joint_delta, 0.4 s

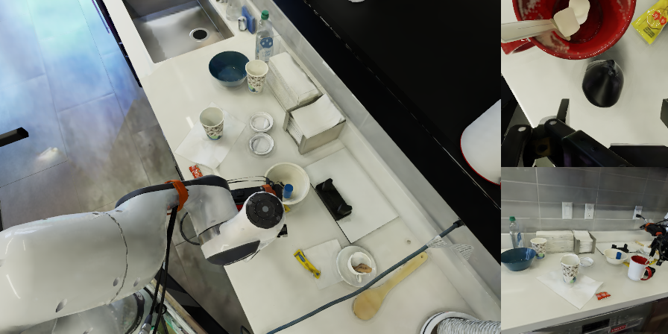R joints -8 -11 -16 -154 2 146 111, 391 -153 92, 7 7 -99, 70 -71 0, 84. Camera 224 -262 927, 34 29 -89, 65 -76 0

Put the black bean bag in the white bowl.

R515584495483620601412500
